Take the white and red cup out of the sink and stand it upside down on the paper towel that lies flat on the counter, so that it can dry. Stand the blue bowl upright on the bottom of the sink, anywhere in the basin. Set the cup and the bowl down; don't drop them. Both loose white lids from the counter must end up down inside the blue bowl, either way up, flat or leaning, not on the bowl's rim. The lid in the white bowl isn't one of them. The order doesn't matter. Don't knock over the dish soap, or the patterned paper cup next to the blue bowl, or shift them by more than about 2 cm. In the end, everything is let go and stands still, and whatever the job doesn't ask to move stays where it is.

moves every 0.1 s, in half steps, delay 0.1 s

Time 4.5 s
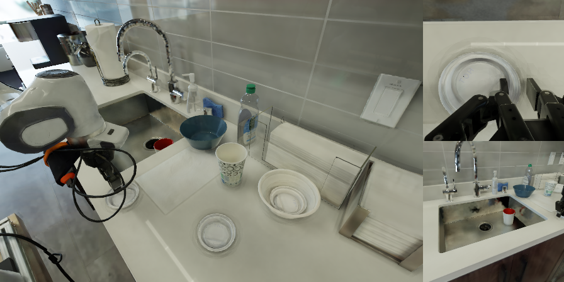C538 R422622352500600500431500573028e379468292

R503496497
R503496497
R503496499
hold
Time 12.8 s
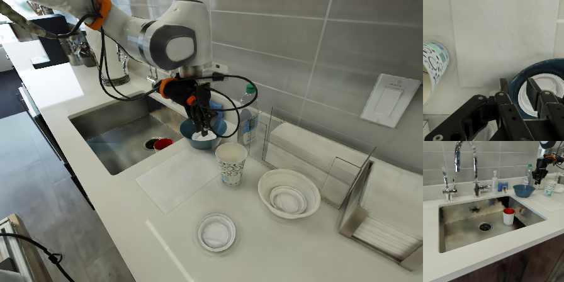C538 R488598380501600498431502572028e406480311

R491490338
R492496340
R493500343
R496508346
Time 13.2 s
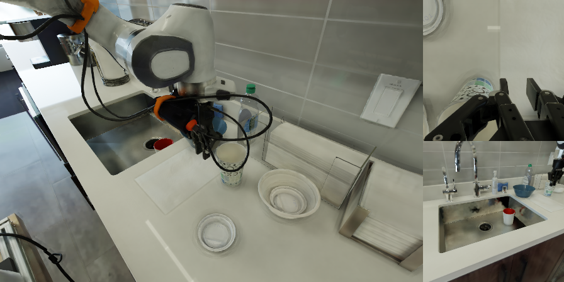C538 R489599354500600497431502572028e401475301

R498512349
R498524360
R501532369
R498544408
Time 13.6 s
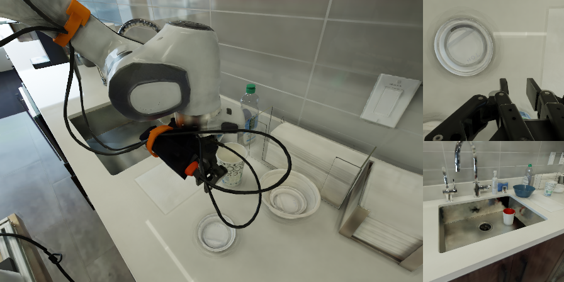C538 R491604330499600497431501572028e399473295

R498552444
R498536480
R501520503
R505506510
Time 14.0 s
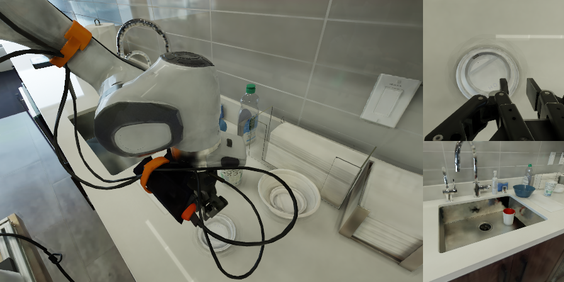C538 R490610321499600498431501572028e400473293

R507498511
R507496511
R507496511
R505498510
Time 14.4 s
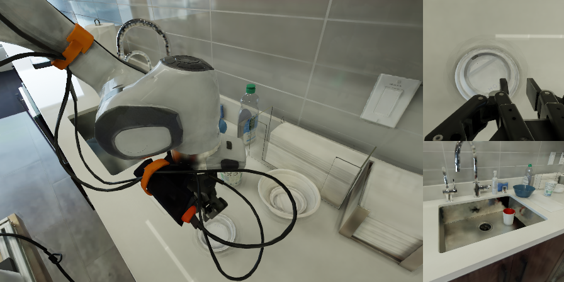C538 R490610322500600499431500573028e401473293

R504498508
R504498506
R502498505
R503498503
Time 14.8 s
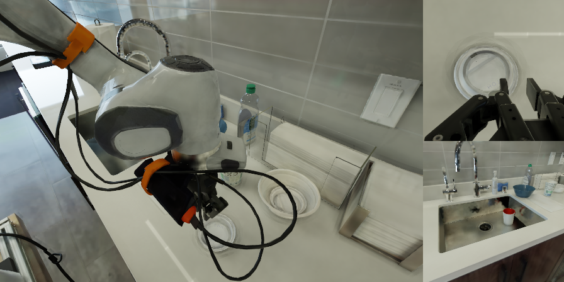C538 R490610322500600500431500573028e401473293

R501500503
R501500503
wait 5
R497522503
R494542504
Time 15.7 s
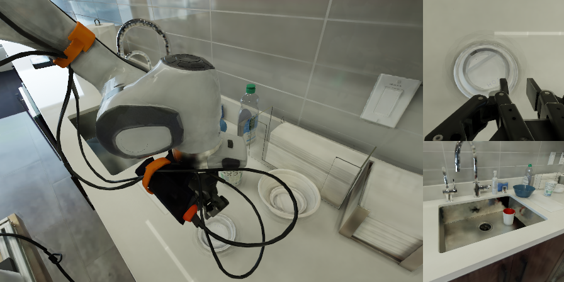C538 R491610323500600500431500573028e402474294

R496554505
R497560503
R498558499
R500550500
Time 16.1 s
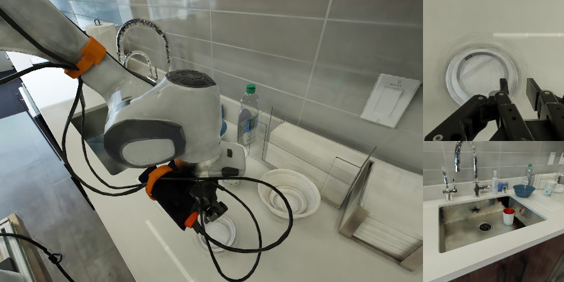C538 R490618323499600500432499573028e405476296

R501532498
R501516498
R501504498
R502498501
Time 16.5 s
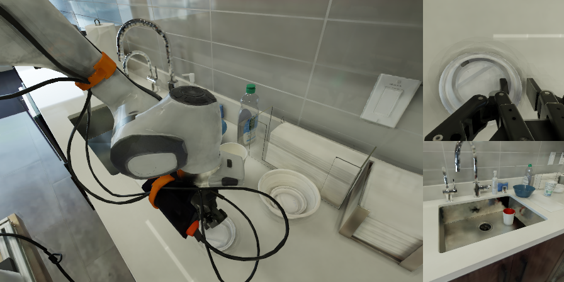C538 R490623323499600500432499573028e409477298

hold
hold
hold
hold
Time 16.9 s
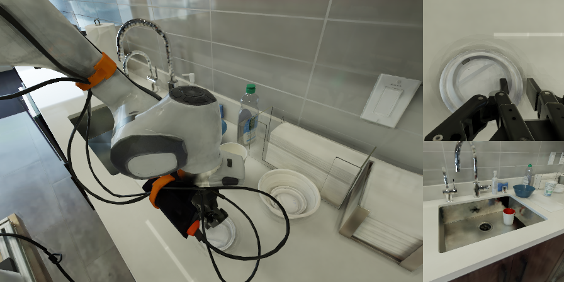C538 R491622324500600500431500573028e409477298

R496500499
R494500498
R495500496500500500472
R495500496500500500472
R497498497500500500475
